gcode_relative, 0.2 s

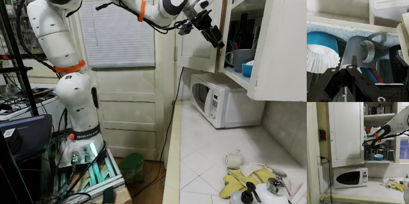R 617 -177 483, 57 -30 -77, 47 88 0, 61. Camera -9 -688 500, 44 82 -36, 88 -48 -3

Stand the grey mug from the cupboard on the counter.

G91 G1 X11.4 Y-6.9 Z-18.1 A0.4 B1.2 C0.2 S55.7
